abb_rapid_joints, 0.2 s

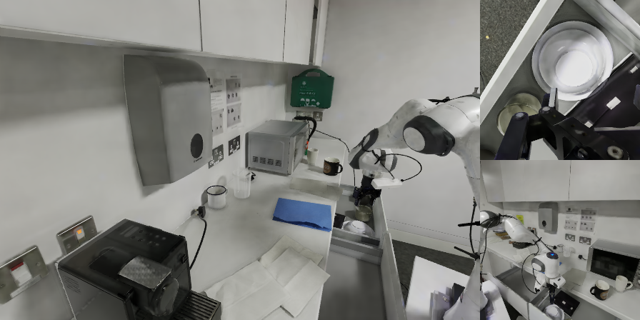R joints 7 28 -51 -123 36 134 -32, 407 -378 -27, 3 5 -100, 58 81 5, 81. Camera 223 785 601, 61 -71 -36, -76 -65 -1
MoveAbsJ [6.6,27.7,-51.1,-123.4,36.2,134.5,-31.9], vmax, fine, tool0;
g_MoveTo 81.5;

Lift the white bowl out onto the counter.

MoveAbsJ [1.1,37.1,-43.6,-120.0,41.2,140.6,-34.7], vmax, fine, tool0;
g_MoveTo 81.7;
